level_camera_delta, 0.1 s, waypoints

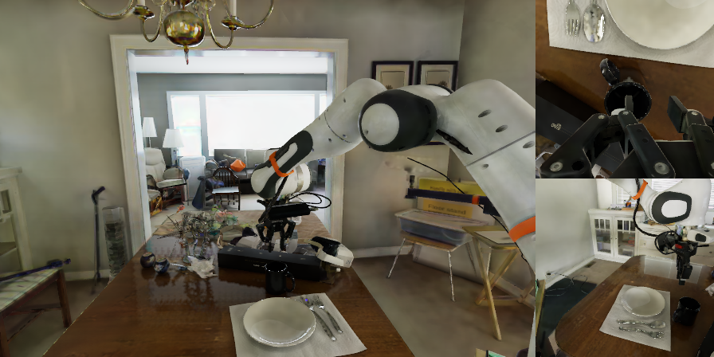R 25 415 920, -1 100 5, -94 1 -33, 43. Camera 611, 0 18 98, 100 1 0

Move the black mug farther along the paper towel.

R465556542496508500494
